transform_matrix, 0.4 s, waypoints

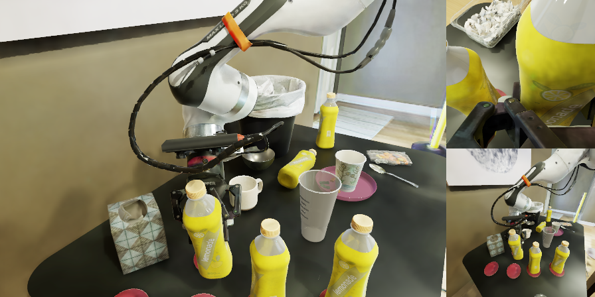R 515 308 171, -53 53 -66, 76 65 -9, 61. Camera 219 573 564, 61 -65 -46, -75 -66 -5
matrix: -0.383 0.759 -0.527 0.515 0.550 0.645 0.530 0.308 0.742 -0.087 -0.665 0.171; gripper: 0.061

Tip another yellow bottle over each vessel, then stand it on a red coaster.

matrix: -0.358 0.734 -0.577 0.510 0.393 0.679 0.619 0.348 0.847 -0.005 -0.532 0.123; gripper: 0.021
